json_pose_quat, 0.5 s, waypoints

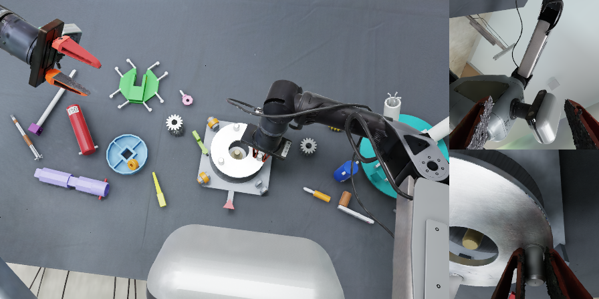R 405 -35 79, -24 8 -97, -31 -95 0, 14. L 417 271 426, -35 -91 -24, 52 -40 75, 56. Camera 159 23 1027, 26 3 -96, 10 -99 0
{"right": {"position": [0.405, -0.035, 0.079], "rotation": [0.022, -0.980, 0.156, 0.126], "gripper": 0.014}, "left": {"position": [0.417, 0.271, 0.426], "rotation": [0.534, 0.778, 0.124, -0.308], "gripper": 0.056}}

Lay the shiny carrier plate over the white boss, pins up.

{"right": {"position": [0.402, -0.035, 0.078], "rotation": [0.020, -0.979, 0.154, 0.133], "gripper": 0.000}, "left": {"rotation": [0.534, 0.778, 0.123, -0.307], "gripper": 0.057}}
